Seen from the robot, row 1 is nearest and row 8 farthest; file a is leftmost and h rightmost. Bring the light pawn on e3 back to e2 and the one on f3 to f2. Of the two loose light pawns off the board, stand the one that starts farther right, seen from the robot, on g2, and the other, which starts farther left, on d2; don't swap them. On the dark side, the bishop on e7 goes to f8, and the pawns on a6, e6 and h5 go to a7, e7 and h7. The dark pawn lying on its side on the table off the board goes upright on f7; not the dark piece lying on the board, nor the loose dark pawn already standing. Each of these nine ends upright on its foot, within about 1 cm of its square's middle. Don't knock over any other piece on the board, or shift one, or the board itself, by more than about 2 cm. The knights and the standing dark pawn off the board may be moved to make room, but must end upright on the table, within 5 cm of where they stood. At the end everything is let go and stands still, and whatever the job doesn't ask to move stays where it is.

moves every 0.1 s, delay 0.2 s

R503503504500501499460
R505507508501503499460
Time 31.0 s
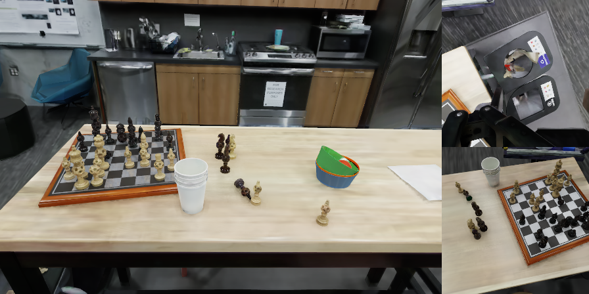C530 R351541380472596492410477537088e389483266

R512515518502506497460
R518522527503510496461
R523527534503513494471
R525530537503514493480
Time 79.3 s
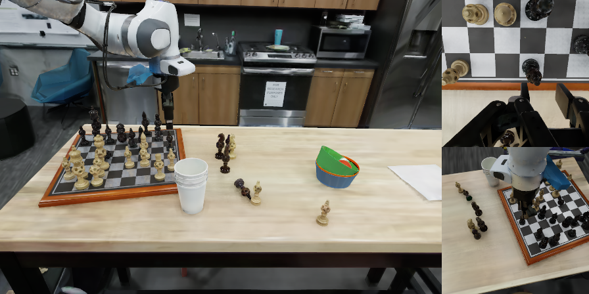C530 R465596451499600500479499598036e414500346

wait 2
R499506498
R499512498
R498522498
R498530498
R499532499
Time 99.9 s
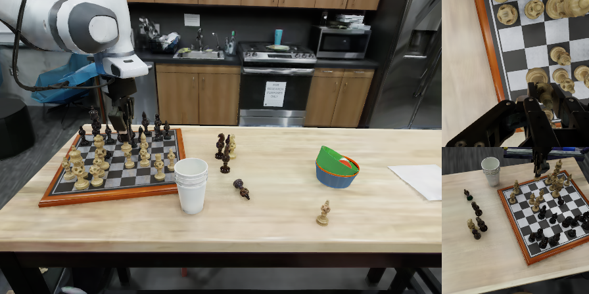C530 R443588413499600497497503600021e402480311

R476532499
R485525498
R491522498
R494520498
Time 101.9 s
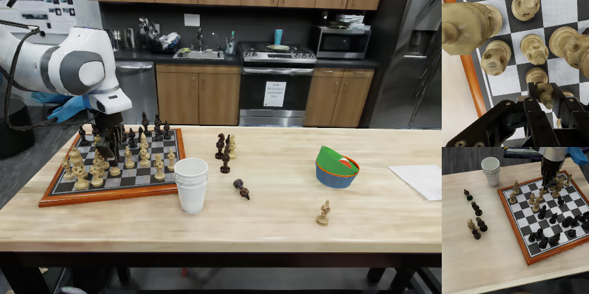C530 R432609414500600499497501600021e402482318

R501497497
R501497498
R501498499
hold
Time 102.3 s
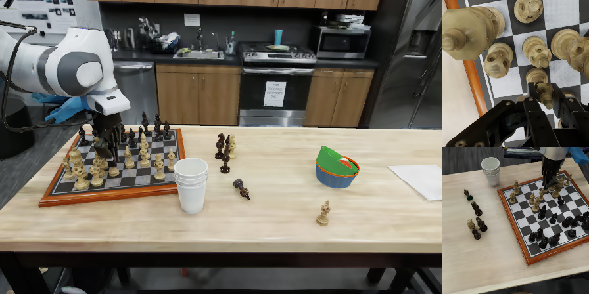C530 R431608414500600500497500600021e402482317

hold
hold
hold
R500500501500499500515
R500500501500499500515
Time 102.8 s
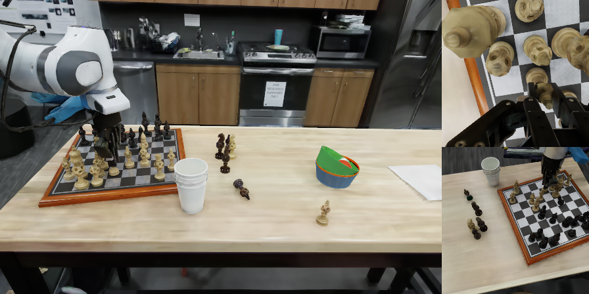C530 R432608413500600500497500600021e401482316

R500496501500499500515
R500492500500499500507
R501480501
R501470501
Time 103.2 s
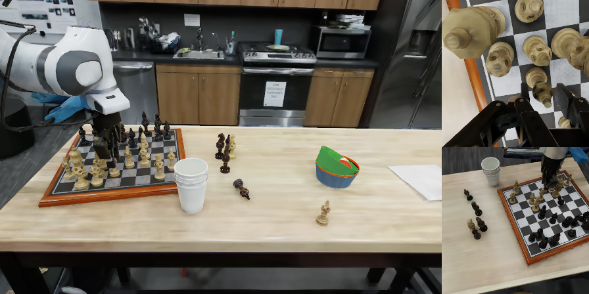C530 R431608414500600500497500600036e401482316

R504458505
R508451511
R513461517
R515476520
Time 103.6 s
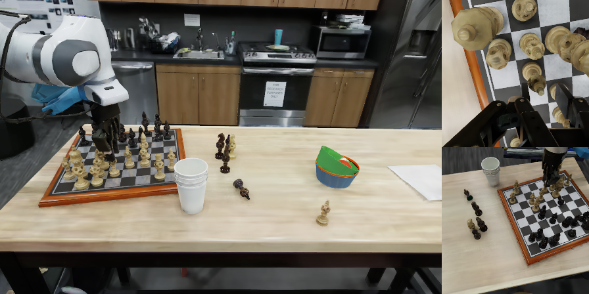C530 R432601415501600502497498600036e400481313

R515490520497499501500
R514500519496498502500
R513504518496498502500
R510505515496498502500
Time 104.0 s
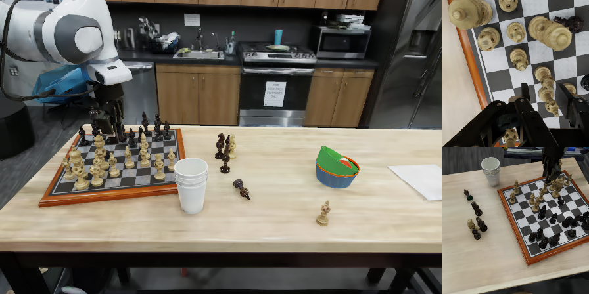C530 R435591419501600503498497600036e400480312

R508507512497498502500
R506508510497498502500
R505510509497498501500
R505511509497498501500
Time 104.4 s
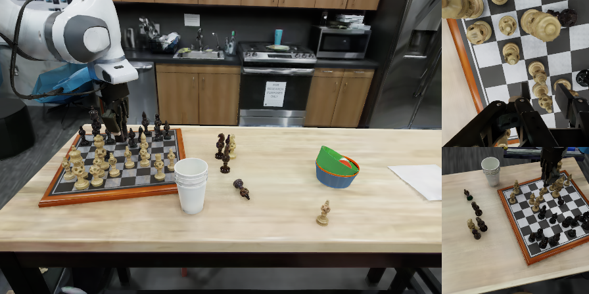C530 R437592422501600502499498600036e402481315

R506510509498498501500
R505508509498498501500
R505506509
R505504509
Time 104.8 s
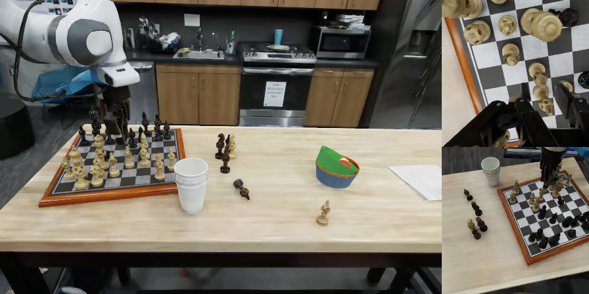C530 R437594422501600501499499600036e402482317

R505503508
R505503508
R505503507
R503503504
